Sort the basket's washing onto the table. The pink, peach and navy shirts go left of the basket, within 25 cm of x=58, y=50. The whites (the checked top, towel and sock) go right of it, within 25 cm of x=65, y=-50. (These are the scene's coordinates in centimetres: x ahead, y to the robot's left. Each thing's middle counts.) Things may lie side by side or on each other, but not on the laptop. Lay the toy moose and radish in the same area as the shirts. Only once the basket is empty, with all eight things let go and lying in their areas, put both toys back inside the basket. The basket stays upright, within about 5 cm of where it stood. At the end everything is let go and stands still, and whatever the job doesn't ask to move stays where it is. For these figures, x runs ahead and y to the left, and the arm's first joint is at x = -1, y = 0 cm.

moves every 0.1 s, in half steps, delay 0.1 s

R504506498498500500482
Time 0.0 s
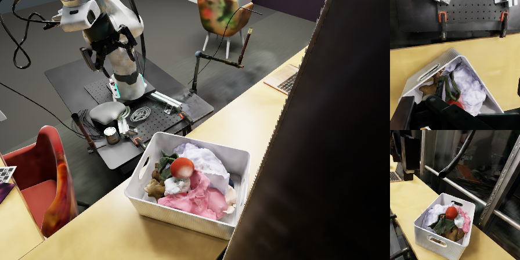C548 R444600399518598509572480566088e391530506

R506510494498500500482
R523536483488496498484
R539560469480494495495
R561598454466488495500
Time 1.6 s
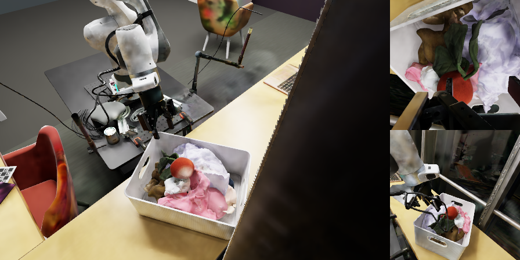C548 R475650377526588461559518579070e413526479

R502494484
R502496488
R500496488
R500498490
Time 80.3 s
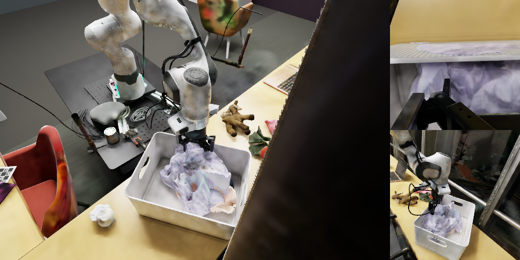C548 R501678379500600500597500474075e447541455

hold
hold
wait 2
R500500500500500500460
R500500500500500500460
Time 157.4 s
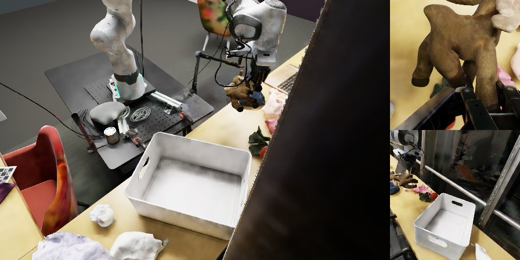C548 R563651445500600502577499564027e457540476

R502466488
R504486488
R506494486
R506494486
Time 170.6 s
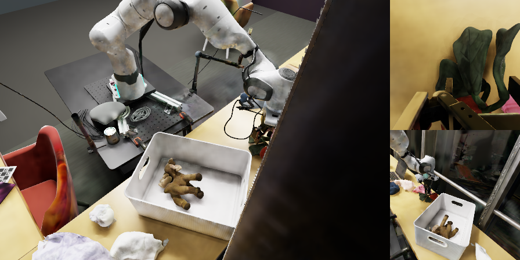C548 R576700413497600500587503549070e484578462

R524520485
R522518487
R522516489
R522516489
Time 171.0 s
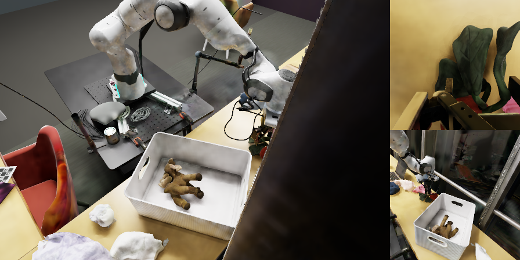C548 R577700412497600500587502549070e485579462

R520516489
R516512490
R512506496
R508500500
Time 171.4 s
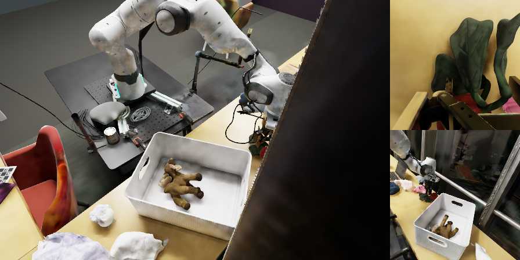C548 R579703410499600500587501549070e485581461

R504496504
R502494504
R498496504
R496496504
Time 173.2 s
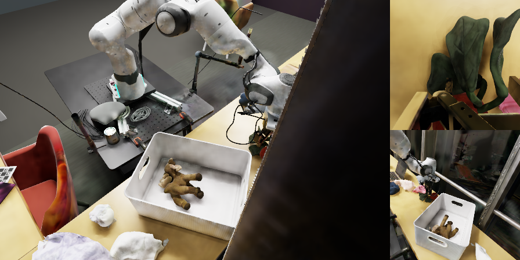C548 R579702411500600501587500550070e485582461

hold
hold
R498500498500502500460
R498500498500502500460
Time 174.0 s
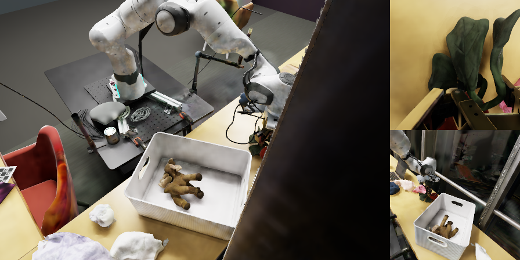C548 R579702411500600501587500549045e485581461

R500502500500500500460
R500502500500500500460
hold
hold
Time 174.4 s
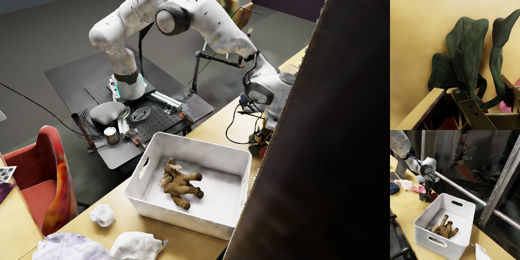C548 R579702411500600501587500549045e485581461

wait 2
R502498500
R502496500
R502474500
R502452500
R500410500
R498374500
R496346502
R492332504
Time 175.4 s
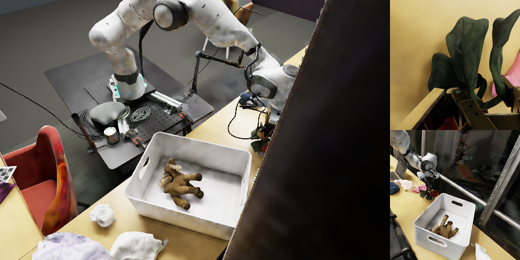C548 R580691411500600501587499549045e483576462

R488328504
R486332502
R486348500
R488364498496500504490
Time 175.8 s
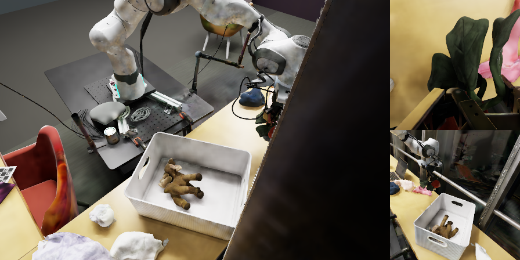C548 R580663412501600503587497549045e478564464

R490404494494500504490
R494436490494500504490
R498470488492502504490
R500490486492502504490
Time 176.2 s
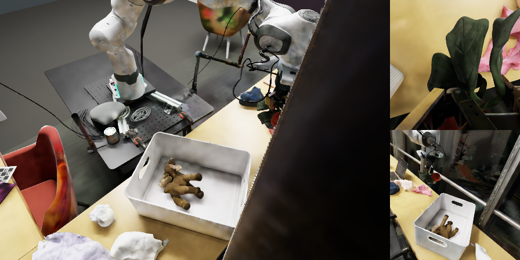C548 R579650413501600503587497550045e474558465

R502498486492502504490
R502498486492502504490
R502498486492502504490
R502498484494502504490
R504498488494502504490
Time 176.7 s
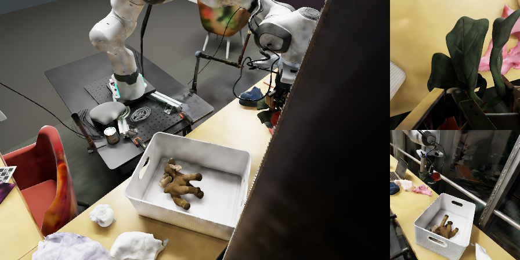C548 R579650412500600502587499550045e474558465

R506498490
R508500492
R508504496
R506506496
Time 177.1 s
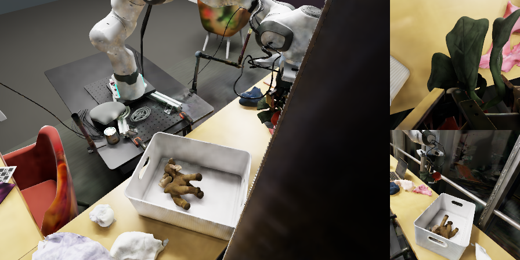C548 R579649411499600500587501549045e474558465

R504504498
R500502498
hold
hold
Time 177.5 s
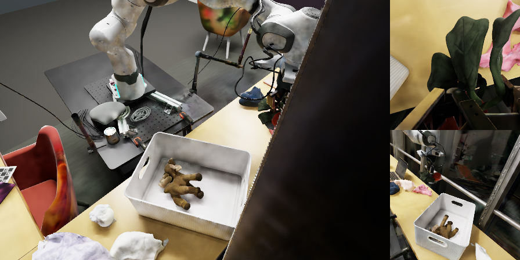C548 R579650411499600500587501549044e475559465

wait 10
R494498498502498498490
R492498494502494498490
R477496479502480498490
R463494465502464498490
R442490442502440498490
R426488428502420498490
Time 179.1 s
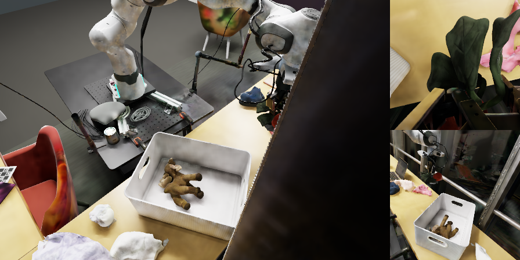C548 R576650406499600500580501560044e473558463

R418486419502402498490
R416486419502392496490
R418486419502386496490
R420486422502384494490
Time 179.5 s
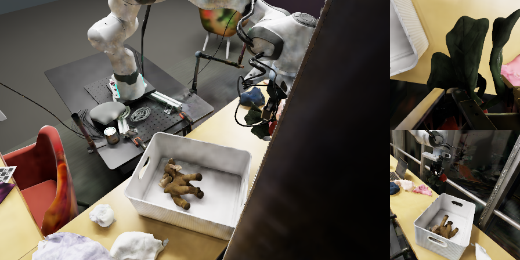C548 R563647392497600500542501591044e468555458

R422488424500382494490
R422490424500382494490
R422492424500382494490
R424494422500382494490
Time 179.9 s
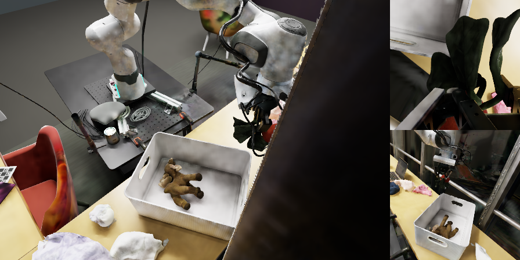C548 R551646379497600501487499599044e461552452

R426496420500382494490
R426498420500382494490
R428500418500382494490
R428500418500384494490
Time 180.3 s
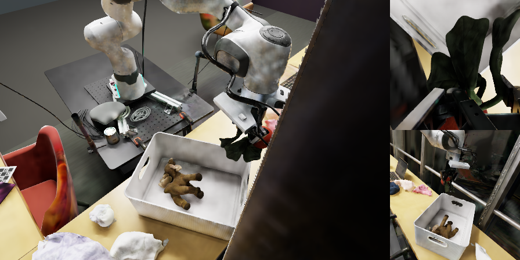C548 R538645366497600501435497576044e455551447

R428506418498394494490
R431510416498406494490
R442538426498430494490
R454566435498448492490
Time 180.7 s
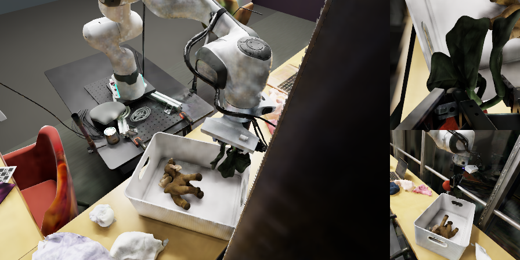C548 R524646353497600501408497538044e451552442

R477612453498468494490
R495650470498480494490
R511676482498488494490
R516688490498490494490
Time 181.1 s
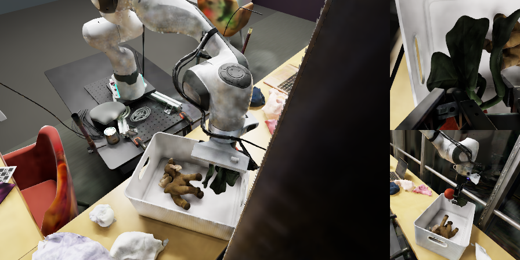C548 R519663348497600501404497528044e450557437

R518682493498492494490
R516674490498494494490
R516646488496494494490
R516624486496496494490
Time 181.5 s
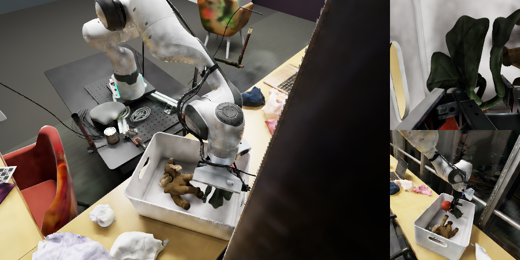C548 R519689350497600502404497527044e454566431

R519586483496496494490
R519558481496496494490
R519532479496496494490
R519518481496498494490
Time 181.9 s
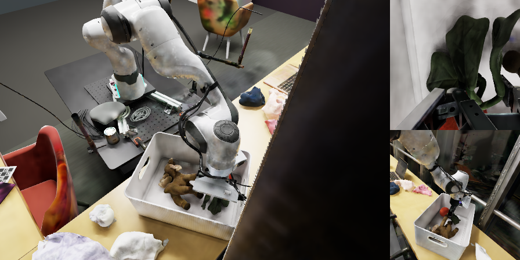C548 R519700350497600502404497526044e456573428

R519510481496498494490
R517508482496498494490
R516510484496498494490
R514510486496498494490
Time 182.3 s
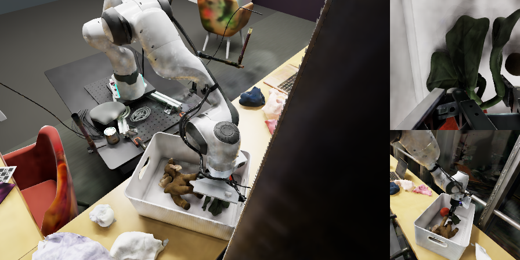C548 R520700349498600501404497526044e456574428

R512512488498498494490
R508510492
R506506496
R504502498
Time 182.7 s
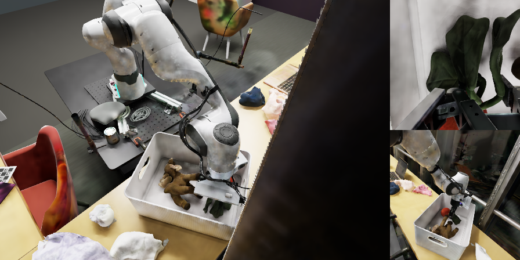C548 R521701348499600500403499526044e456575427

hold
hold
hold
R500498502500498500522
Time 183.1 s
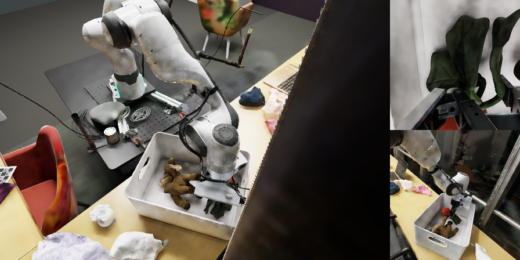C548 R521701347500600500403500525044e456575427

R500498502500500500522
R500496502500500500522
R498494502500500500515
R498490502500500500505
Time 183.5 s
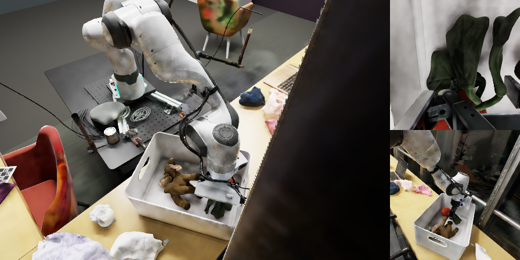C548 R522701347500600500403500525066e456575427

R498486502
R498464502
R496442502
R494402502
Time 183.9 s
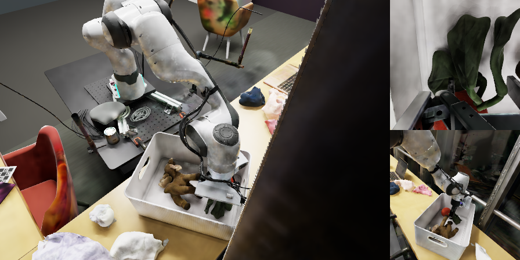C548 R522700347501600500403501525066e456574427

R492368506
R488340514
R483326518
R481322523504500504500
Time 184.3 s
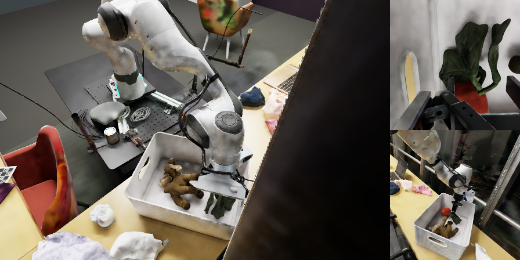C548 R524682344502600498403503525066e453567430

R479326525504500504500
R479344527506500504500
R479360527506500504500
R481398523506502504500
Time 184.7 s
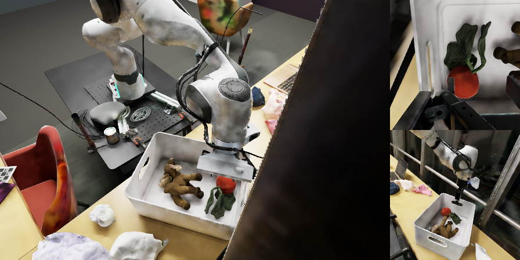C548 R523659345501600498403502524066e450558435

R485430522506502502500
R487462522506502502500
R489480520506502502500
R489488520506502502500
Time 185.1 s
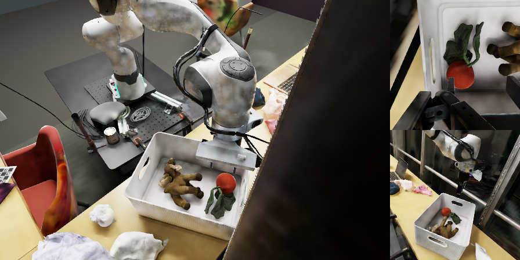C548 R523652345501600498403501524066e449555437

R489488520506502502500
R489488520
R491488520
R494486516
R496486514
